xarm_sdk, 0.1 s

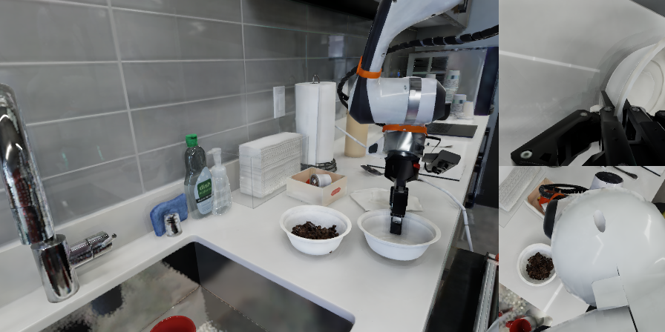R 250 -185 24, -15 43 -89, -26 85 45, 7. Camera 100 450 385, 65 -69 -32, -74 -67 -5
arm.set_servo_cartesian([249.7, -185.0, 23.7, 153.2, -1.0, -162.4])
arm.set_gripper_position(63)

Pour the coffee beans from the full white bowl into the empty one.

arm.set_servo_cartesian([251.7, -190.8, 22.0, 153.7, -0.2, -162.8])
arm.set_gripper_position(69)
